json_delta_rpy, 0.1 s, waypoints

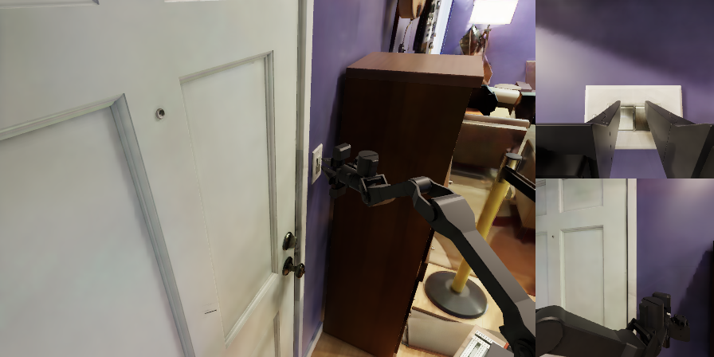R 661 -303 106, 99 -16 1, 1 0 -100, 27. Camera 115 494 609, 62 -60 -50, -71 -71 -4

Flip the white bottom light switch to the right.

{"arm": {"position": {"x": 1.5, "y": 1.8, "z": -1.1}, "rotation": {"roll": -0.3, "pitch": 0.0, "yaw": 0.1}}}
